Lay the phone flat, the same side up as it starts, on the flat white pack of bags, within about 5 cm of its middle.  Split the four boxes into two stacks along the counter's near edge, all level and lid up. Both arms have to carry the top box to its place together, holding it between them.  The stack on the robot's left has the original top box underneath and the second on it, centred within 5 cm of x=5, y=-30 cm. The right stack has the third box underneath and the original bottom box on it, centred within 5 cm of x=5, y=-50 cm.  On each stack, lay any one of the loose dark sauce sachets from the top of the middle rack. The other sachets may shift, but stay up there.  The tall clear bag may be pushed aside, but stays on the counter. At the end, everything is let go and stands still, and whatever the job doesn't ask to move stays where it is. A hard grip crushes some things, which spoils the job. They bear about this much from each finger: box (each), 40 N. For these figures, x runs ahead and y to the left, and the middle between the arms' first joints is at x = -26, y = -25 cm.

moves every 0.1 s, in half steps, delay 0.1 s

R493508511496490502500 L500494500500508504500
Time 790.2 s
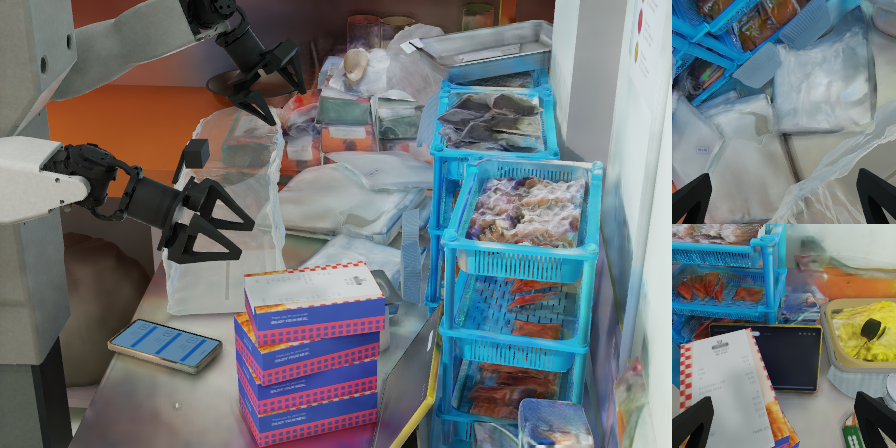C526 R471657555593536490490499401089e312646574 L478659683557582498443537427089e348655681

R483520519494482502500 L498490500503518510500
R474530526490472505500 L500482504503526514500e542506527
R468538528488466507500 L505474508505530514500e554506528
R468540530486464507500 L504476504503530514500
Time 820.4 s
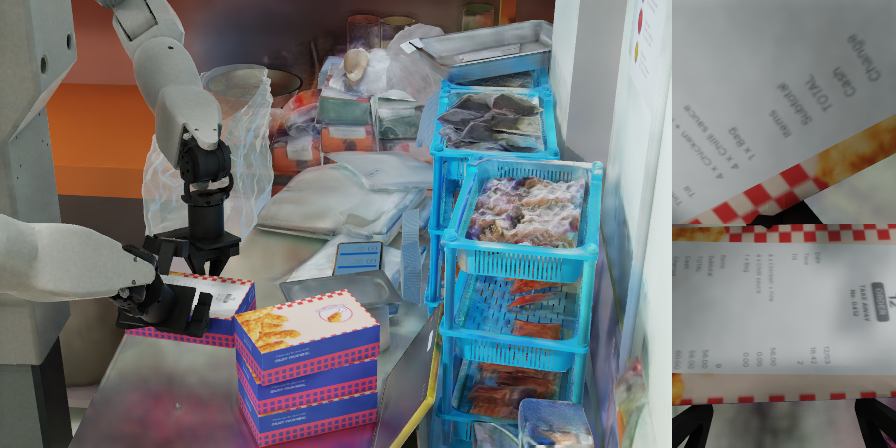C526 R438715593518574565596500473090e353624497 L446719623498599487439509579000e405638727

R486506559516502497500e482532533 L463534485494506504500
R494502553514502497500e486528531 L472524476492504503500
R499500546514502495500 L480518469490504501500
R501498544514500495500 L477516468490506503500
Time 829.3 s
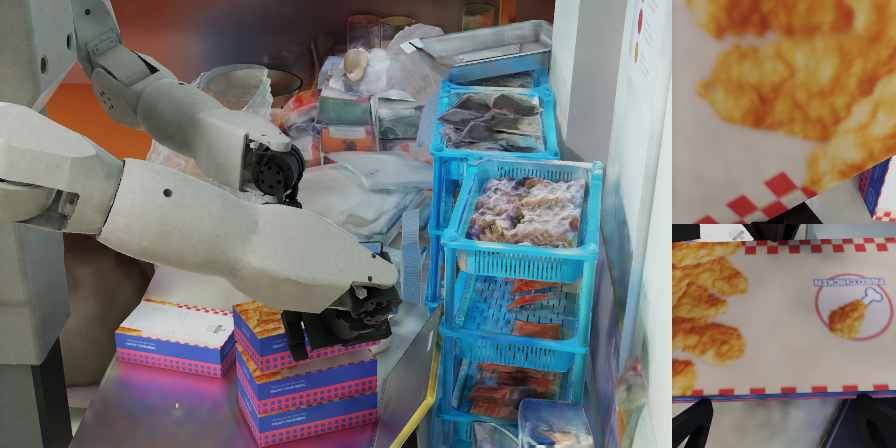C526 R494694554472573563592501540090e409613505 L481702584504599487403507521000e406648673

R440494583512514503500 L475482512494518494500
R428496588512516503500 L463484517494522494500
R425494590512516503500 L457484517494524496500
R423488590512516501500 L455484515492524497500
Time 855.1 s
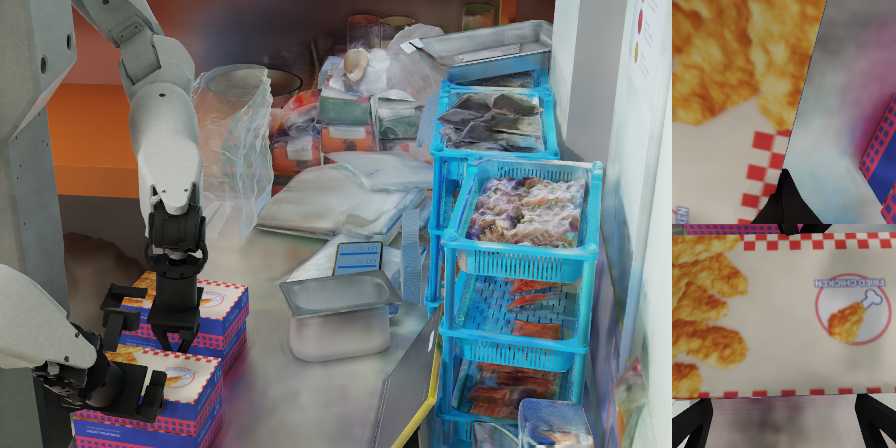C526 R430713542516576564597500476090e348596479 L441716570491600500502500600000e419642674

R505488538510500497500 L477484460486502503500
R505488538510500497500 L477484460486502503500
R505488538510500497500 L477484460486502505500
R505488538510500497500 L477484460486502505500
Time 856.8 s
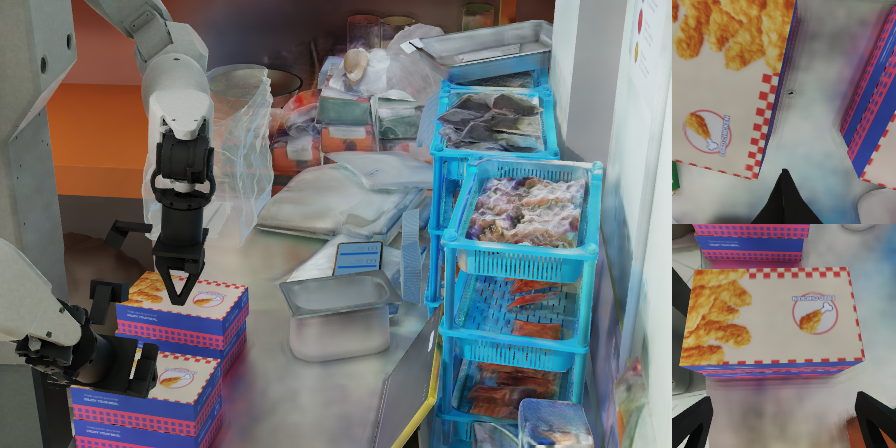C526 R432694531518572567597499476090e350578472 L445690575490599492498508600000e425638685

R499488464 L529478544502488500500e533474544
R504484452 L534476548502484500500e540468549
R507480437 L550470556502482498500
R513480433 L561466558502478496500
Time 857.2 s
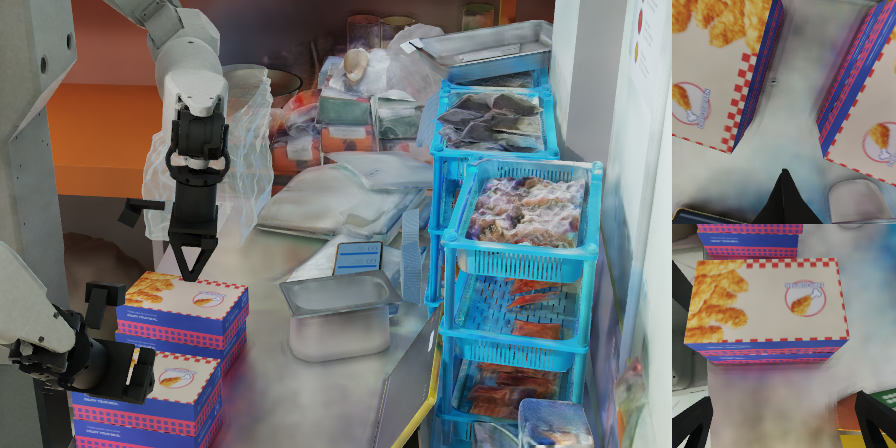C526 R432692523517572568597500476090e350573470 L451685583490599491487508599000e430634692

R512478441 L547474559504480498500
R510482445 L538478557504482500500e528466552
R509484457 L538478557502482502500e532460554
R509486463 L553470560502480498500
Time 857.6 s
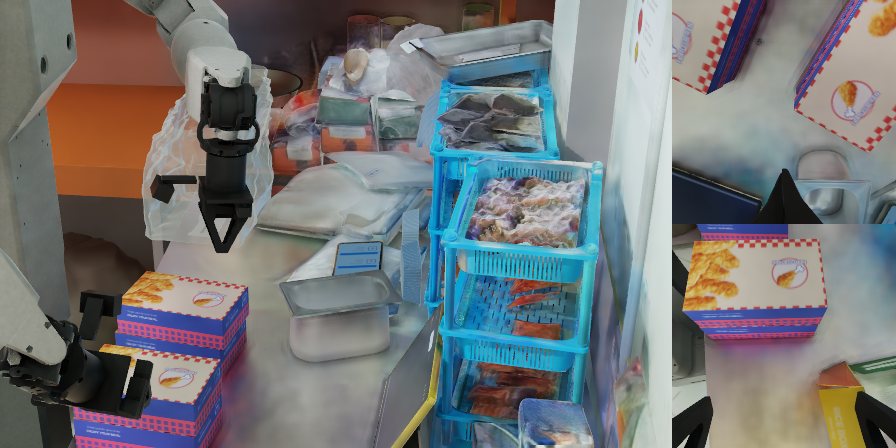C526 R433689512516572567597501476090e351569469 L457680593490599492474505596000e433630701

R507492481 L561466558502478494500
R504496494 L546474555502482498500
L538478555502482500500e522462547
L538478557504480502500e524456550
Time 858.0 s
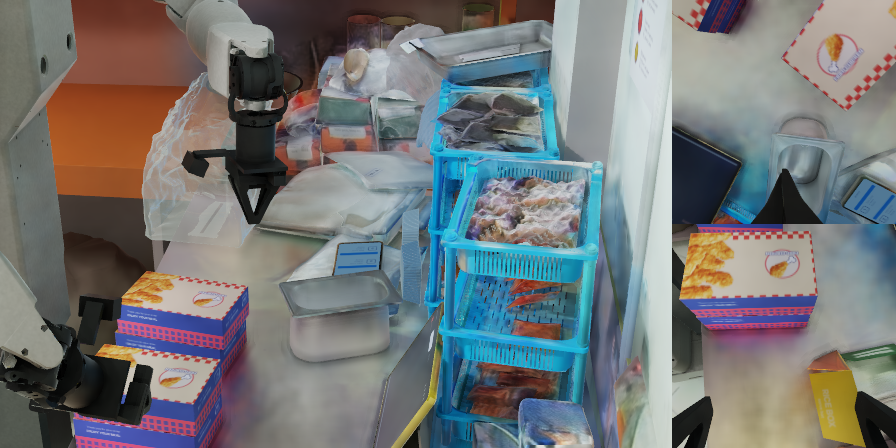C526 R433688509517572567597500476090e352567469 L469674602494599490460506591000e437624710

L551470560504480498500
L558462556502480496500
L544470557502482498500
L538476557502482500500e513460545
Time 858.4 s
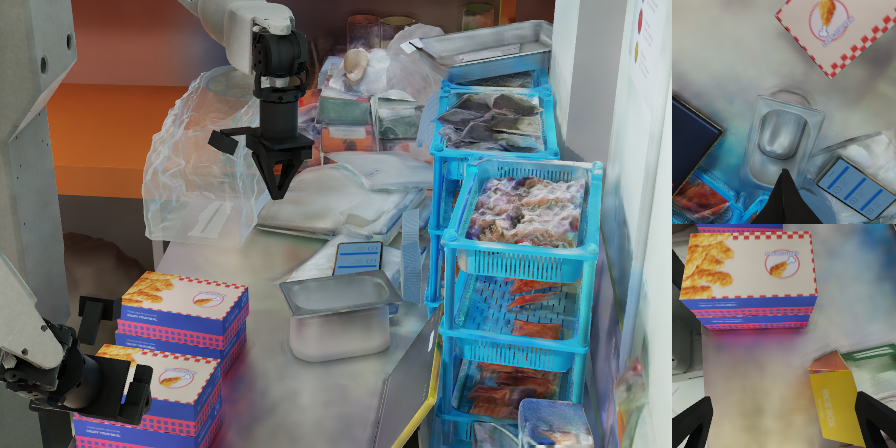C526 R433688509517572567597500476090e352567469 L480666612497599490448507585000e440617718

L538478557502480502500e515456545
L549472559504480498500
L556464556502480496500
L546470557502480498500
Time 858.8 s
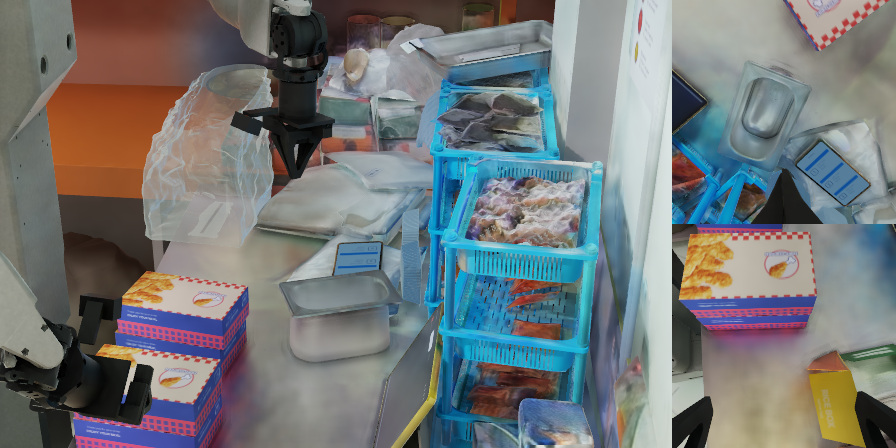C526 R433688509517572567597500476090e352567469 L487661622498600490437506577000e441611725

L543476559504480500500e507462538
L541478559504480502500e511456537
L549472559502480500500
L552466556502480496500
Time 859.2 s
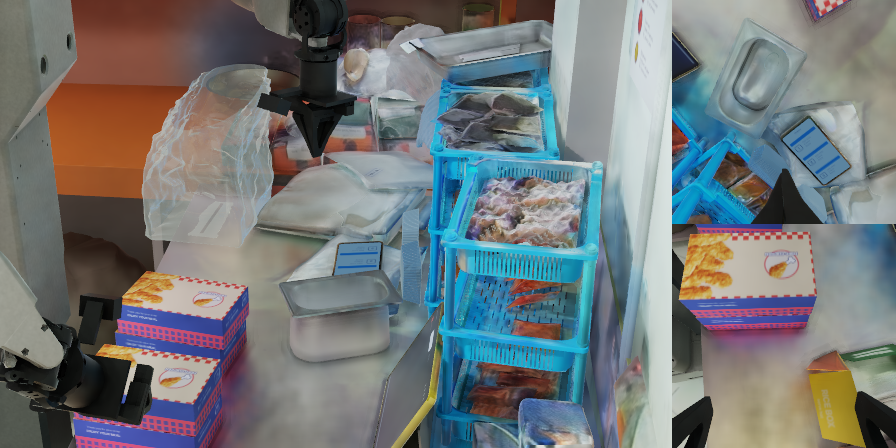C526 R433688509517572567597500476090e352567469 L494657632498600492427504568000e442605731

L548470557502480498500
L542474555502480500500
L540476557502480500500e506460530
L542476557502480500500e506456530
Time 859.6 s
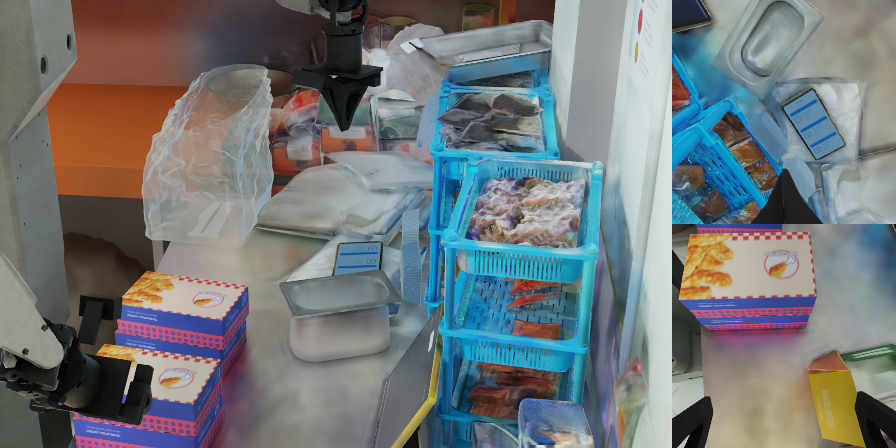C526 R433688509517572567597500476090e352567469 L503651641500600492418505557000e443600735

L553466560502480498500
L555464558502478498500
L544470557502480500500
L540474555502480500500
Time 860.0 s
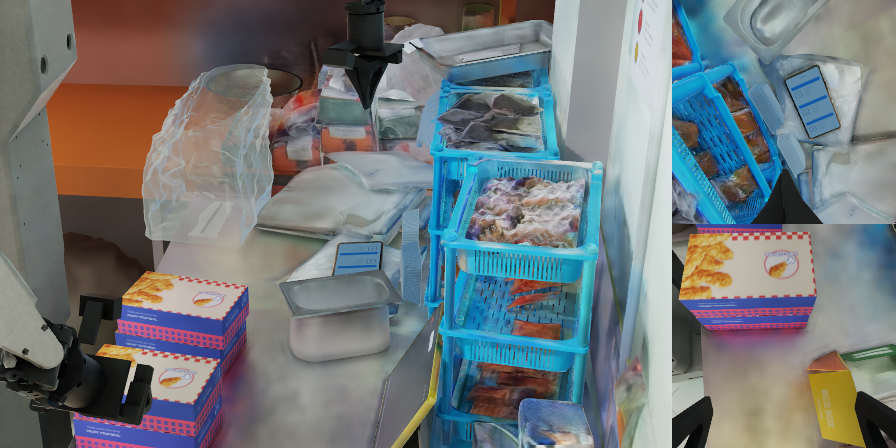C526 R433688509517572567597500476090e352567469 L514644651503600493411506545000e444594740

L540474555502480500500e505462520
L540474555502480502500e507460519
L552466556502478498500
L556466554502476496500
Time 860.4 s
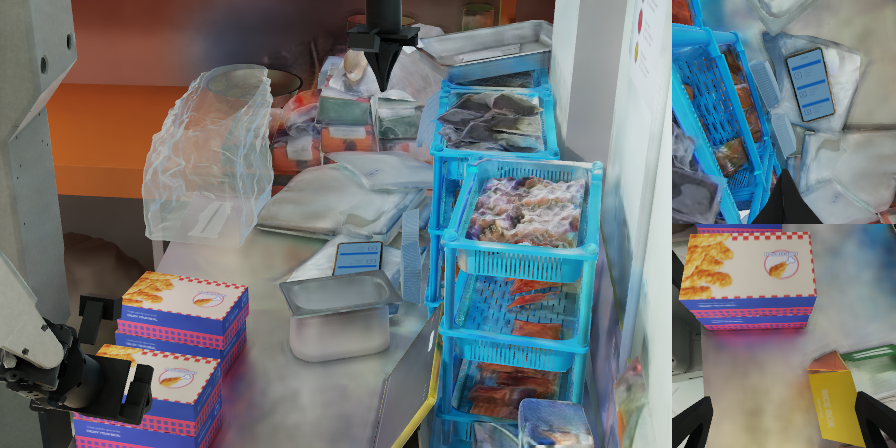C526 R433688509517572567597500476090e352567469 L522640661503600494405505532000e445588742

L554478546502474500500
L555482542502472500500
L563488533502468500500e523476482
L564492521502466500500e528476474
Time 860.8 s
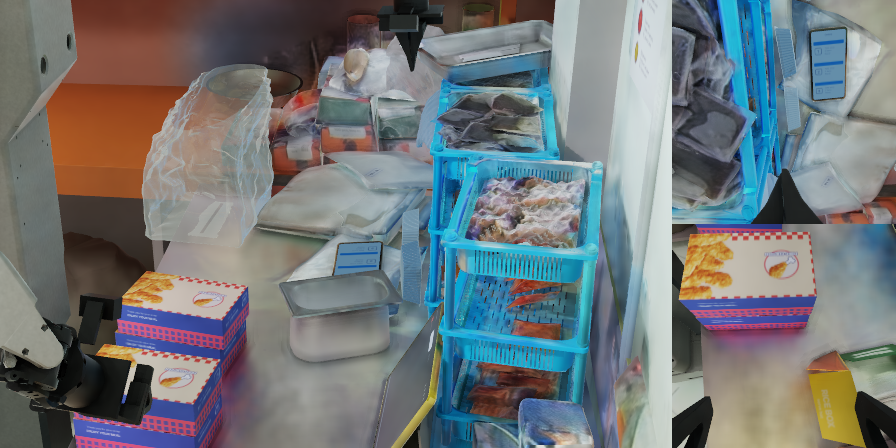C526 R433688509517572567597500476090e352567469 L534636671505600496401505511000e447585740

L571490511502466498500
L573492505502464498500
L570504499502464498500
L568508495502464498500
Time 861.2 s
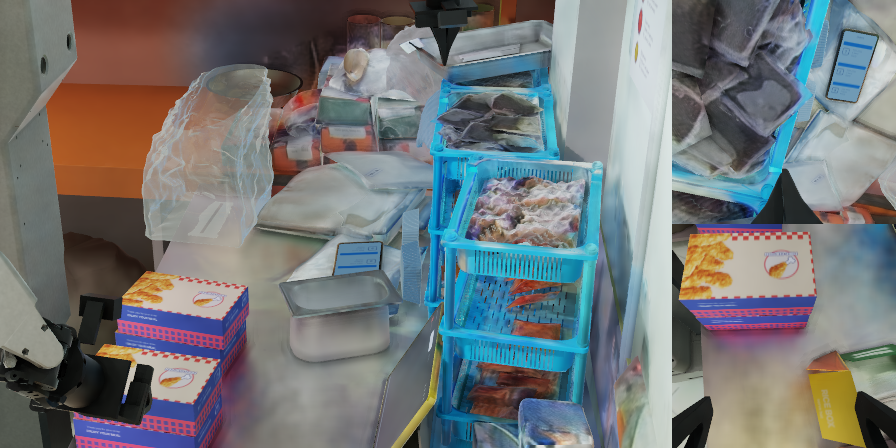C526 R433688509517572567597500476090e352567469 L548636673506600499401506485000e453583732

L568508493502464500500
L564506493502468500500
L543502491500480498500
L533502491500482498500
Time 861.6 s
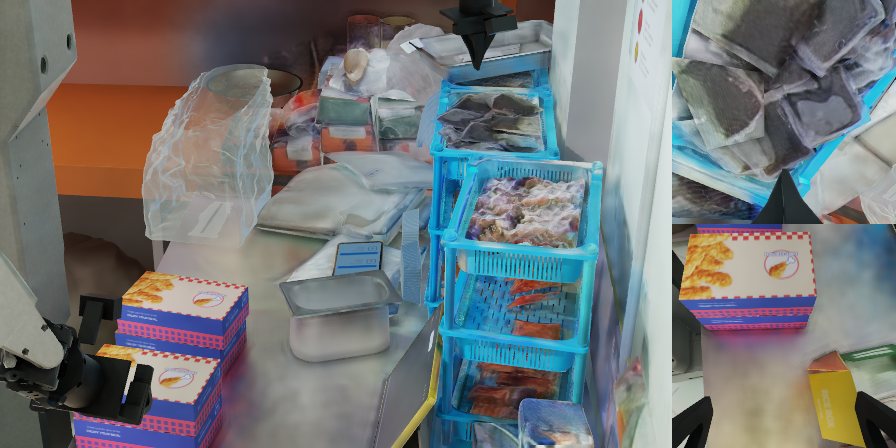C526 R433688509517572567597500476090e352567469 L560637673507600502407507464000e459583721

L530506496500482500500
L532506504502482500500
L524502498500488500500
L517500493500492500500
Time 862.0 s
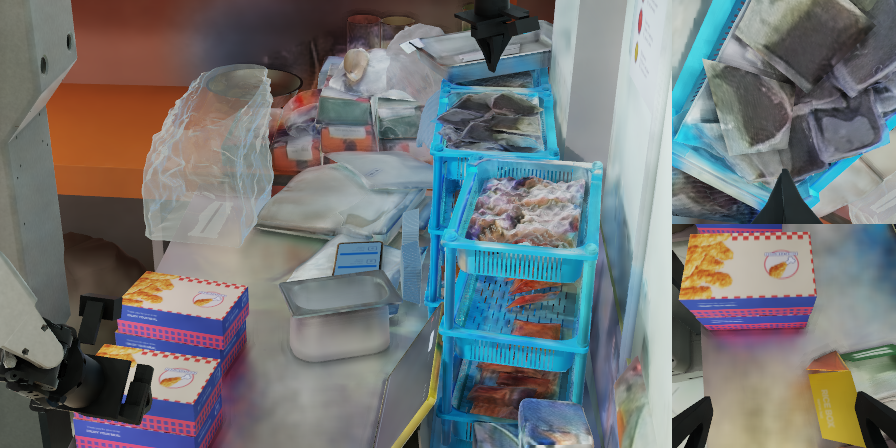C526 R433688509517572567597500476090e352567469 L565638673507600503412508453000e462582714

L514502497500492500500
L514502499500492500500
L514502499500492500500
L514502499502492500500
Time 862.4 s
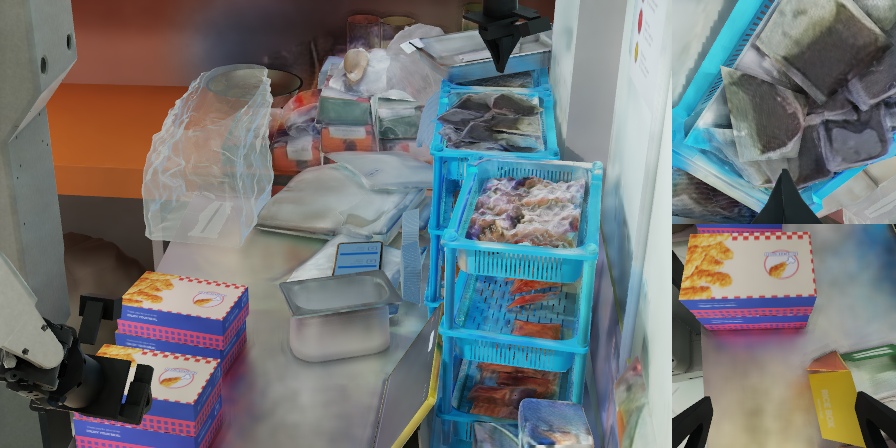C526 R433688509517572567597500476090e352567469 L568638673507600504415508448000e463582710

L514500497502492500500
L510500495
L504500498
hold
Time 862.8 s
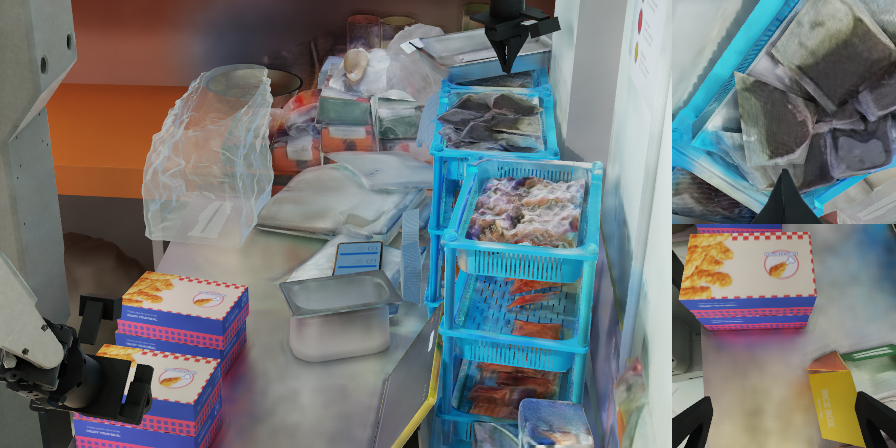C526 R433688509517572567597500476090e352567469 L570638672507600504417508446000e465581706

L500502504
L498502504
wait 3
L508516503500508500540
L514528505500514500540
L512538503498508500540
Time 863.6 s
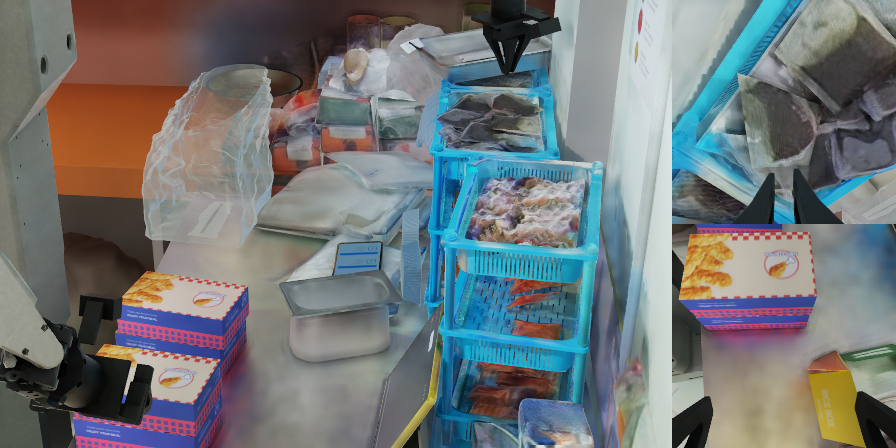C526 R433688509517572567597500476090e352567469 L572640674508600505414509449032e465582705

L502544494498502500540
L498546494500502502537
L496542496500502502522
L500528496500500500507
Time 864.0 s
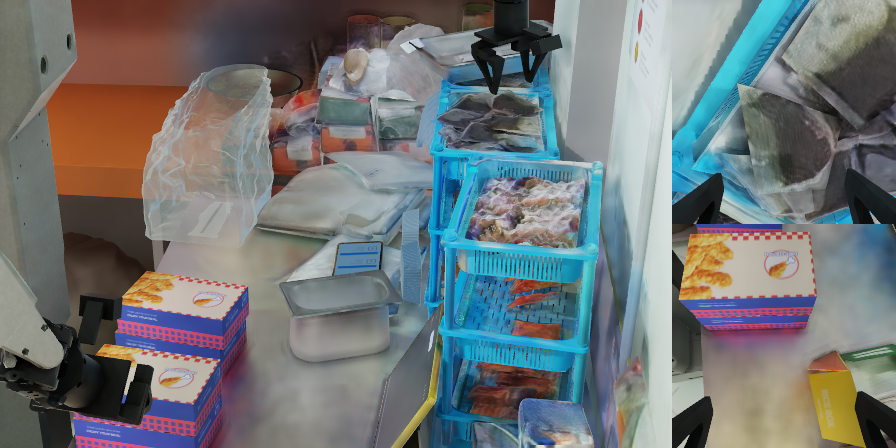C526 R433688509517572567597500476090e352567469 L573648674508600505414510450080e465584701

L500522496
L500520496
L500518496
L498518496
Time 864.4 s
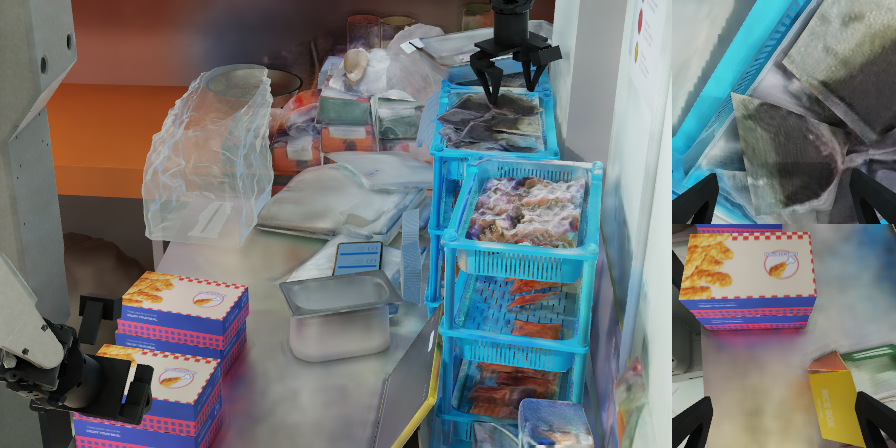C526 R433688509517572567597500476090e352567469 L573651674509599505414510450080e465586699

L500518496
L500518496e498512480
L500514496
L496514496
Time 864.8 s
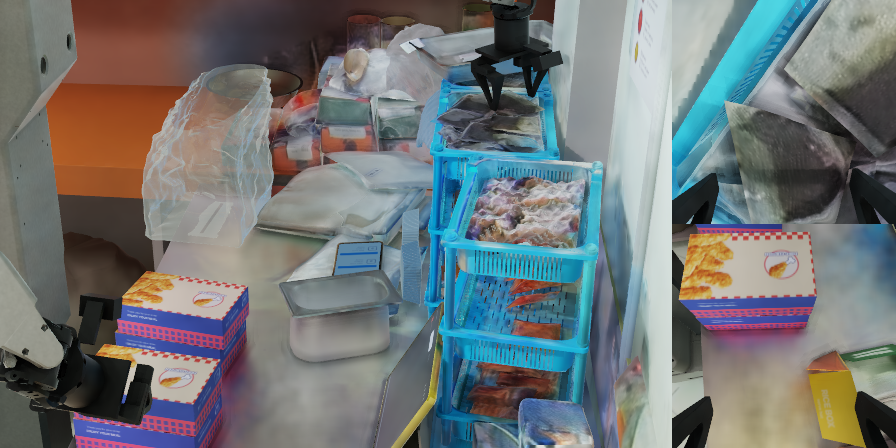C526 R433688509517572567597500476090e352567469 L574653674509599505414511450080e464587697

L496512496
L496508496
L498504496
L498504496
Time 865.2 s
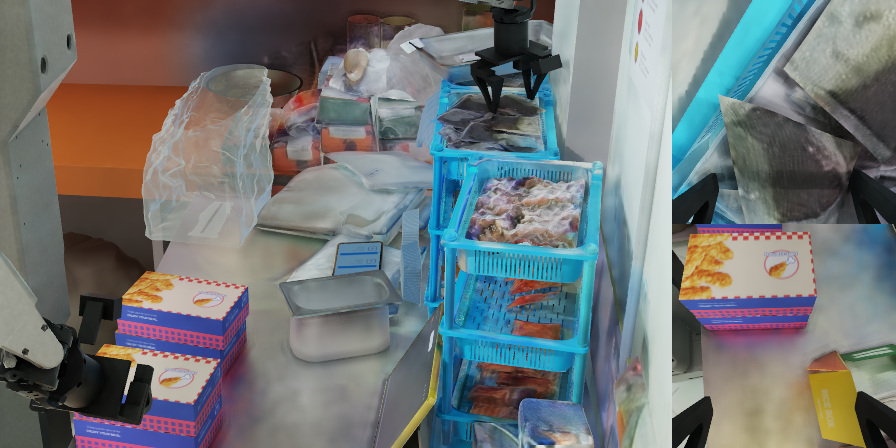C526 R433688509517572567597500476090e352567469 L574654674509600505414510450080e464588696

L498502496
L498502496
L498502498
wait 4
L500500500500500500495
L500500500500500500495
L500500500500500500492
L500500500500500500492
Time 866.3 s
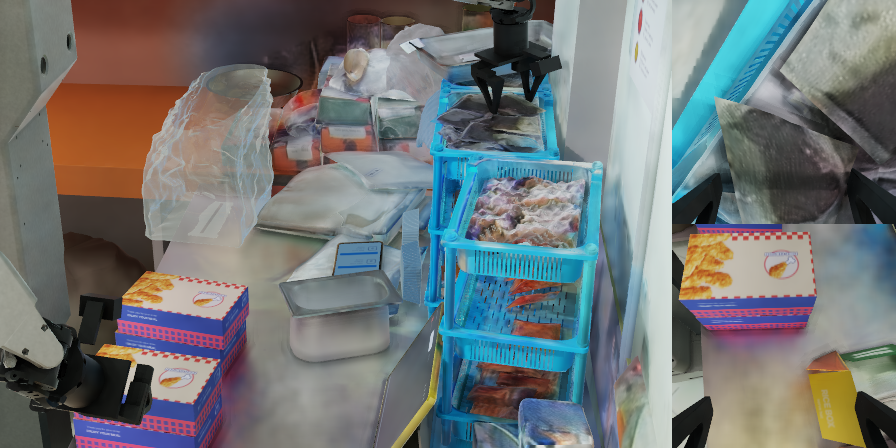C526 R433688509517572567597500476090e352567469 L574654674508600505414510450074e464588696

L500500500500500500492
L500500500500500500492
L500500500500500500492
L500500500500500500492
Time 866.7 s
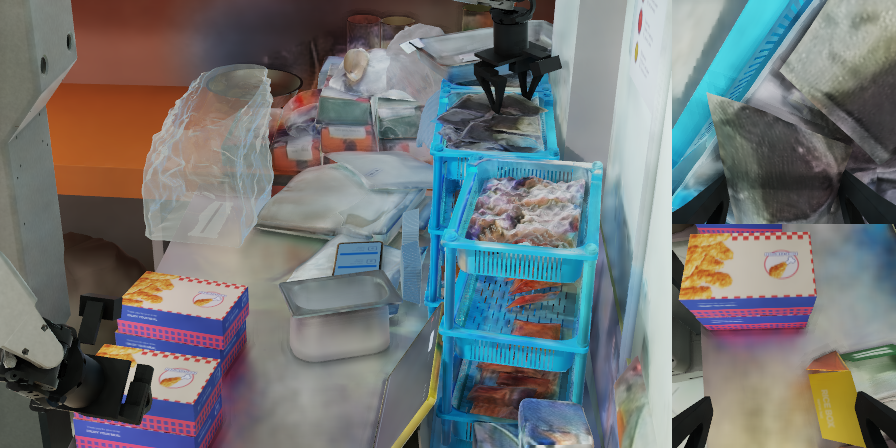C526 R433688509517572567597500476090e352567469 L574654674508600504414509450064e464588696

L500500500500500500492
L500500500500500500495
L500500500500500500495
L500494500500500500506
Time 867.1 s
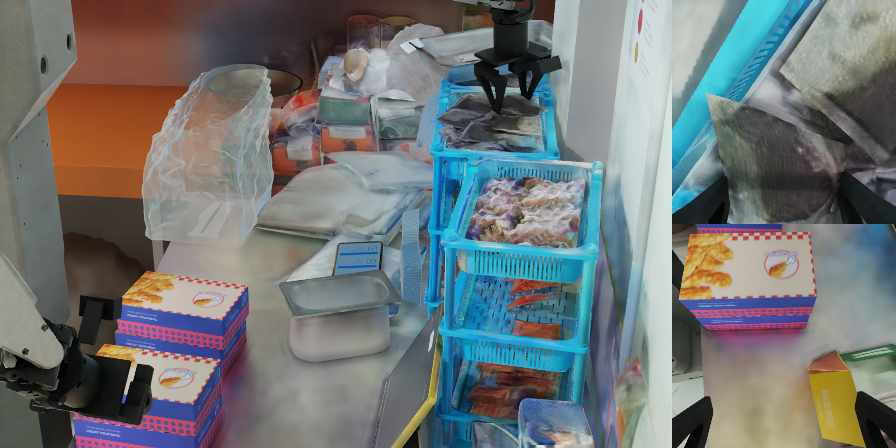C526 R433688509517572567597500476090e352567469 L573654674508600504414509450063e464588696

L500488500
L496474498
L494462502
L486444505
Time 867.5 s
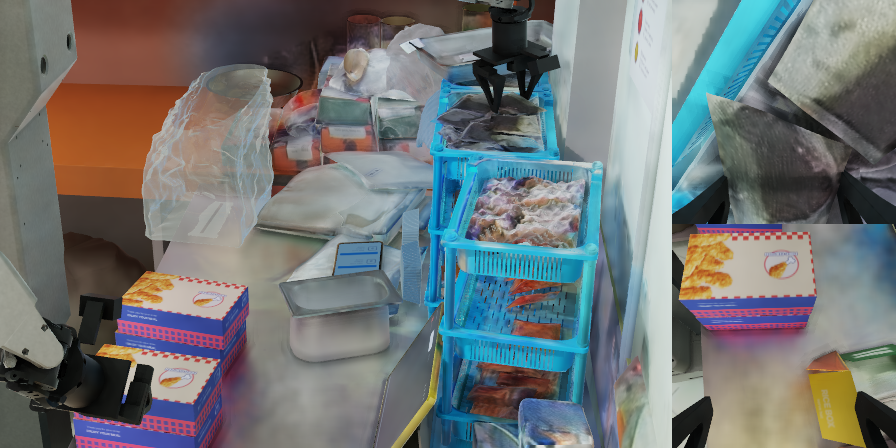C526 R433688509517572567597500476090e352567469 L572652671507600503413508451063e464587699

L482432503
L490450505
L503478508
L503496508
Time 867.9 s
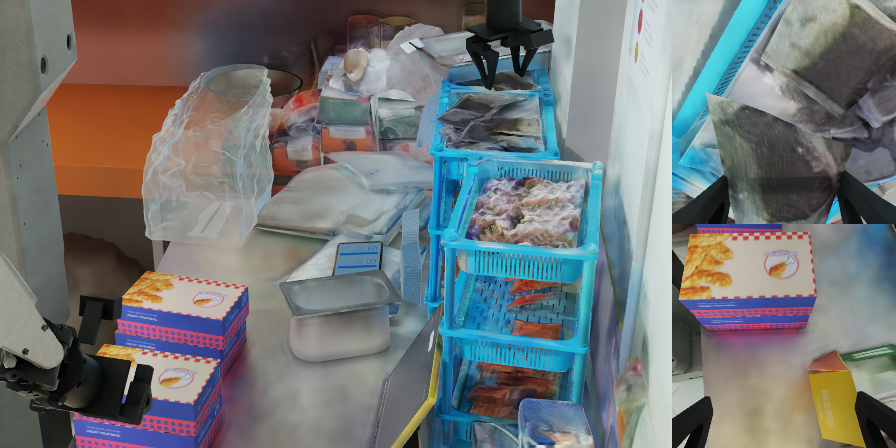C526 R433688509517572567597500476090e352567469 L570642672508600503413509451063e463585706

hold
hold
hold
hold
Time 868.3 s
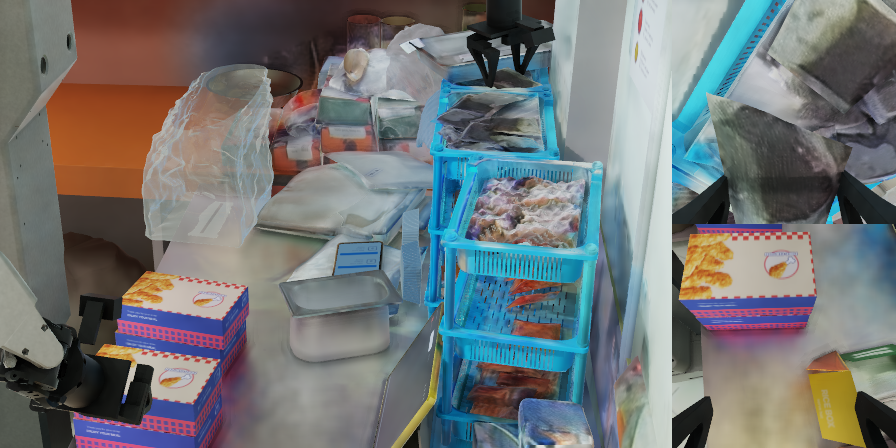C526 R433688509517572567597500476090e352567469 L570642672508600503414509451063e463585708

hold
L482498497498502500500
L463500493498506502500
L443502490498510502500
L433504495498510502500
L426506498498510502500
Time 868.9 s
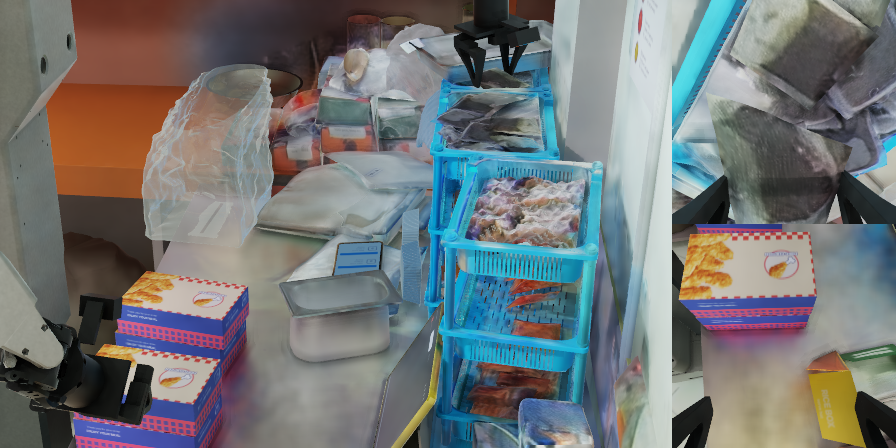C526 R433688509517572567597500476090e352567469 L560642669508600502411508456063e459589714

L427504495498510502500
L421514488498510500500e446584524
L406522477496514504500e444578526
L404528475496514504500e446566530
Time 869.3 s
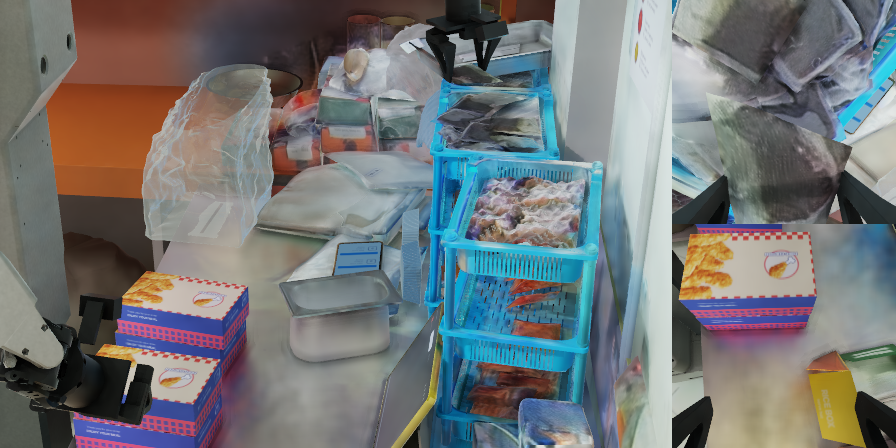C526 R433688509517572567597500476090e352567469 L548640667508600500408508461063e451599722

L410528475496514504500
L424526482498514502500
L430522481498514502500
L434518479496512502500
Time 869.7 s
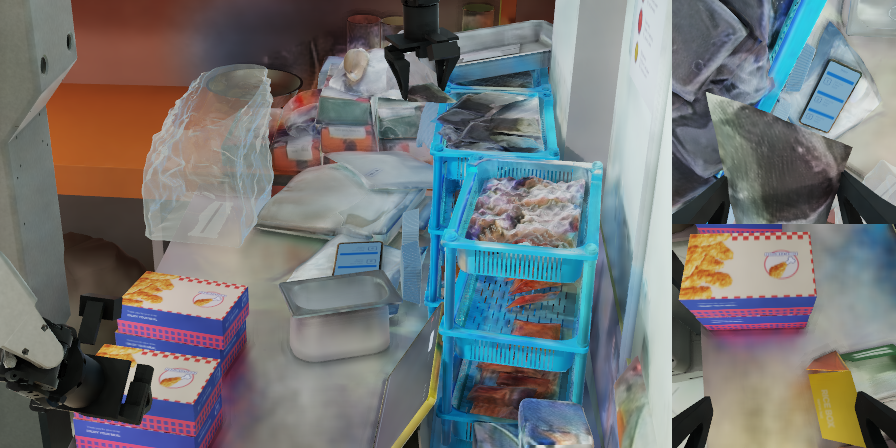C526 R433688509517572567597500476090e352567469 L532646662506600498404505471063e442609726

L434522477496512502500
L436528473498514502500
L434534473498514502500
L438536471496514502500
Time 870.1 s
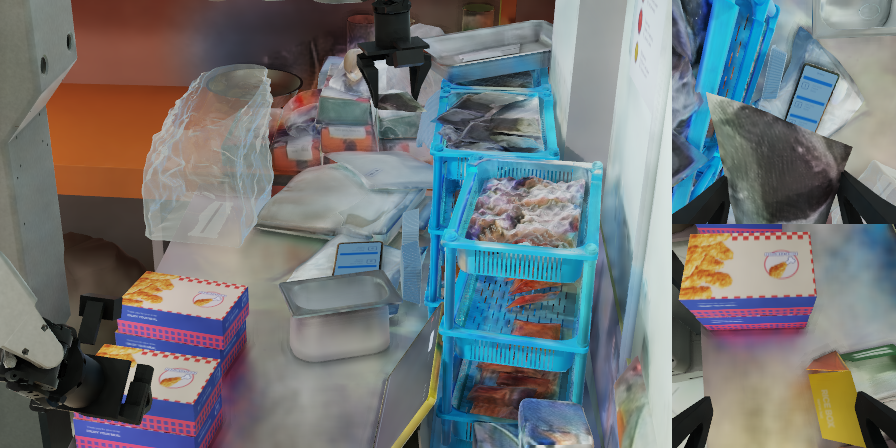C526 R433688509517572567597500476090e352567469 L520649657505600495402504480063e437613729

L440538472496516502500e477510518
L442538470498516502500e481506517
L442532476498514502500
L450526474498514500500
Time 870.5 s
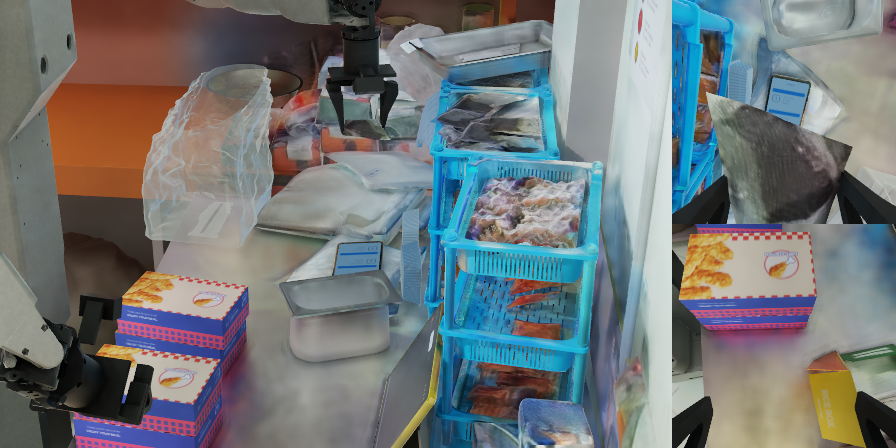C526 R433688509517572567597500476090e352567469 L508657650503600492401502489063e432617732

L444532470496516502500
L441536468496516502500
L437538467496514502500
L437536465496514502500e480516504
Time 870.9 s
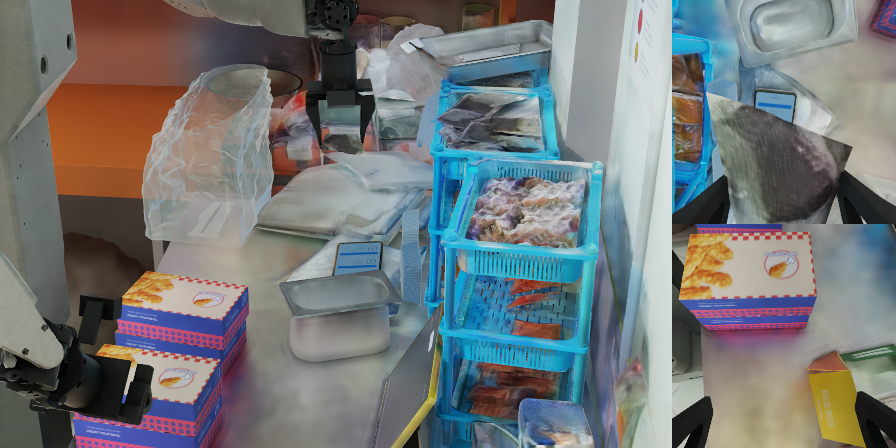C526 R433688509517572567597500476090e352567469 L498663645502600490400502499063e427621732

L439536466496516502500e482514503
L441534468498516502500
L448530470496514500500
L445532468496516500500
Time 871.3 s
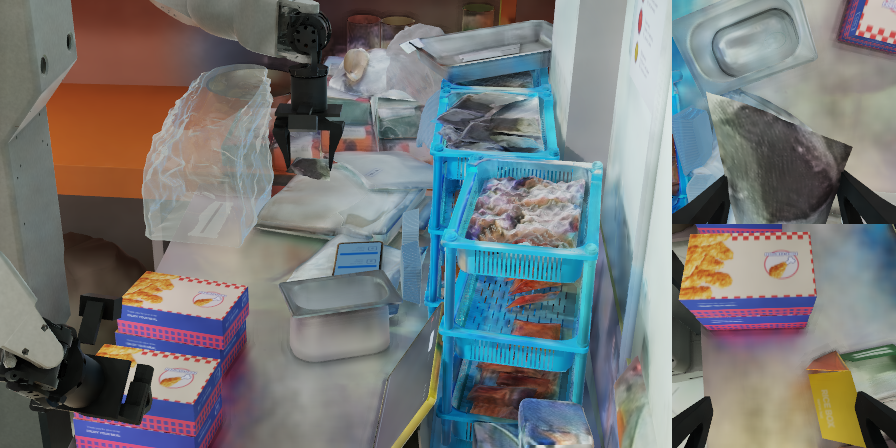C526 R433688509517572567597500476090e352567469 L487670639500599488400501509063e423624732

L437536465496516502500
L435536463496516504500
L439534462496516502500
L443532464496516500500
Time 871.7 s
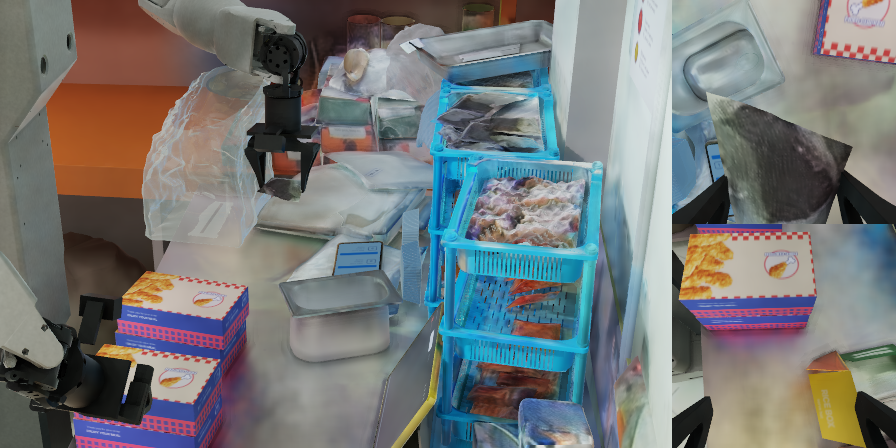C526 R433688509517572567597500476090e352567469 L475677632497599486402500519063e418628731

L441532464496516502500
L441532464496516502500e466532480
L443532464496514500500e464532479
L435534461496514502500
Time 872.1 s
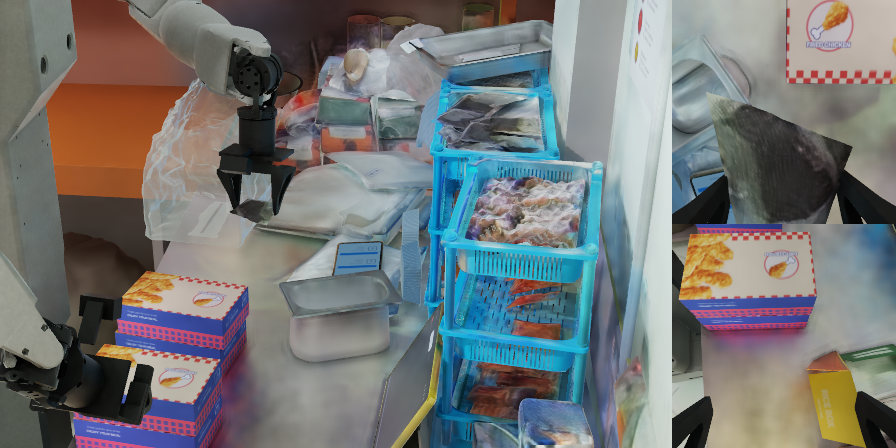C526 R433688509517572567597500476090e352567469 L465684626497599485404501529063e413633729

L435534463496516504500
L441532462494516502500
L443530462494516502500
L443532464496514502500e464528477
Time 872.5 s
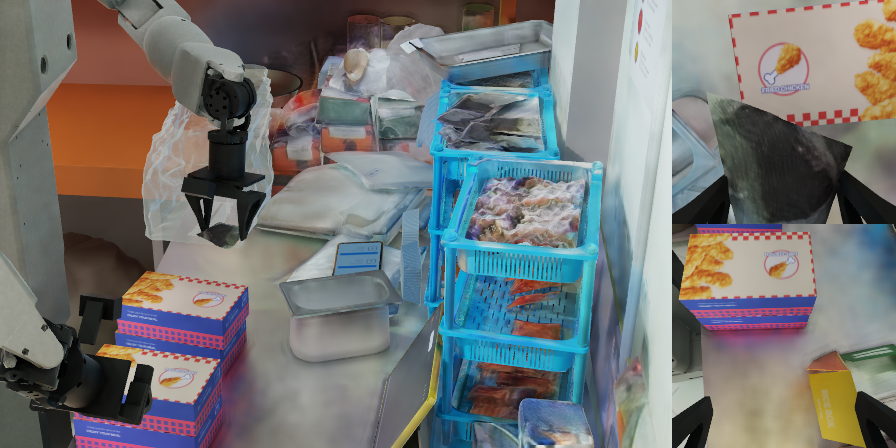C526 R433688509517572567597500476090e352567469 L453690619493598483408500539063e408637725

L441536466496514502500e460530475
L439544466496512504500
L454544473498510502500
L473534482498506500500
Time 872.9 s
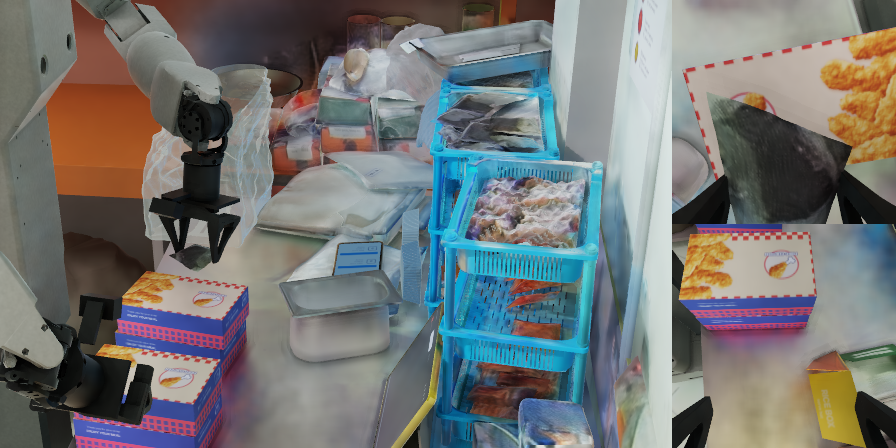C526 R433688509517572567597500476090e352567469 L442699614490598482411499547063e402642722

L485526487e475516484
L491526491e473516484
L489526491
L483524493500504504500
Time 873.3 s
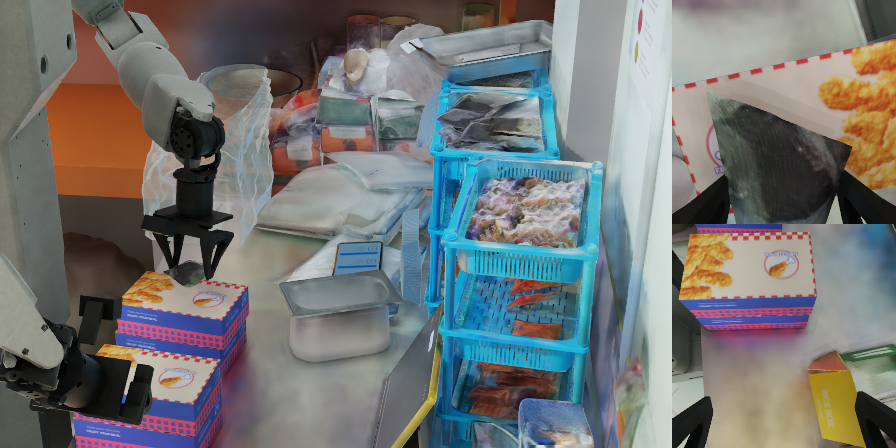C526 R433688509517572567597500476090e352567469 L441704612492598482412501547063e398644719

L487518493
L494514494
L496514494e481510489
L496514494e479510490
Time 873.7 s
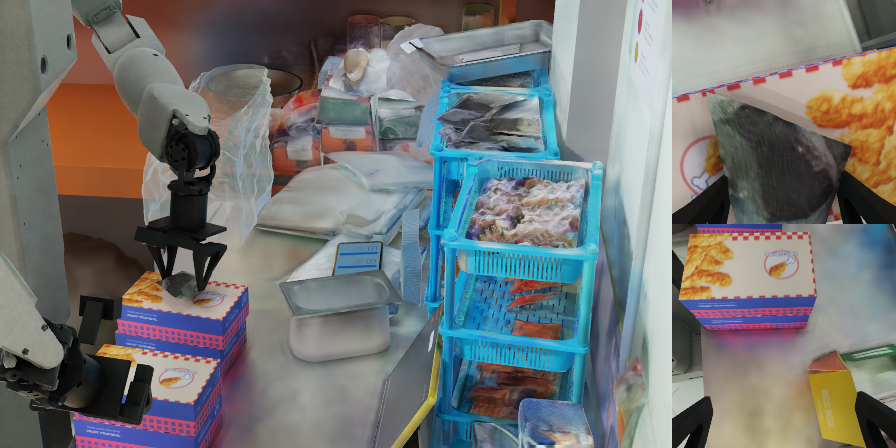C526 R433688509517572567597500476090e352567469 L439707611490598482413500548063e396645718

L490516495
L492510495
L496504496
L500500496
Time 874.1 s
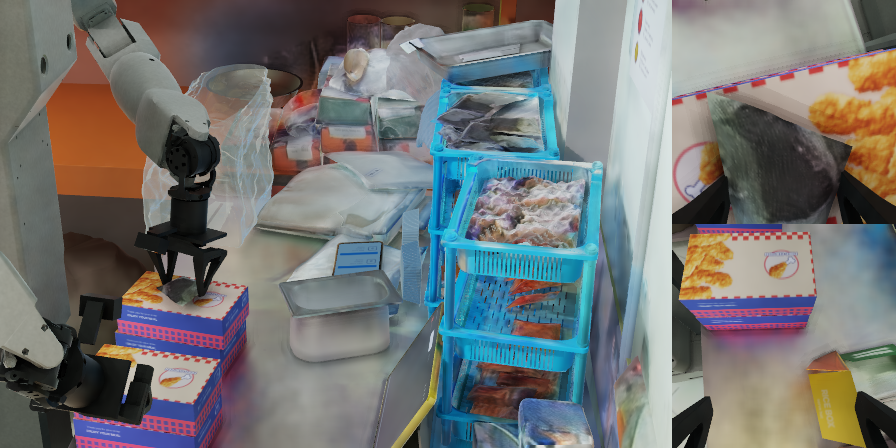C526 R433688509517572567597500476090e352567469 L439709611490598482412500548063e394646717

hold
hold
L500500498498500500524
L500500498500500500524
L496500500500500500515
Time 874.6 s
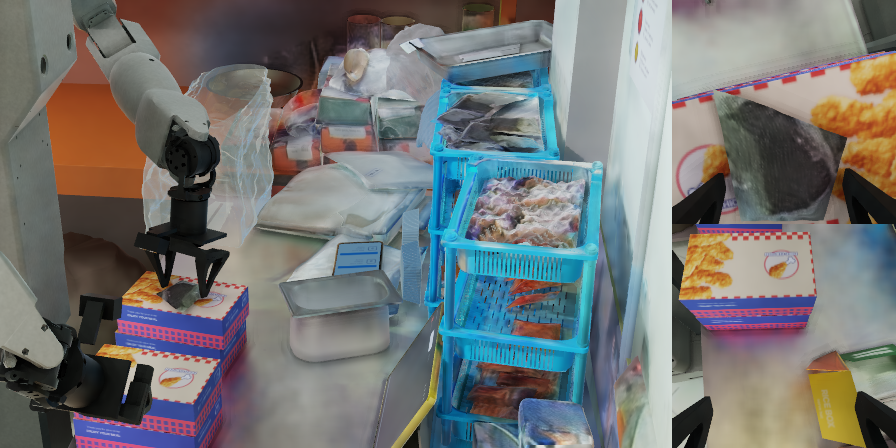C526 R433688509517572567597500476090e352567469 L439709611490598482413500548085e394646717

hold
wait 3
L500492500
L500484500
L510452505
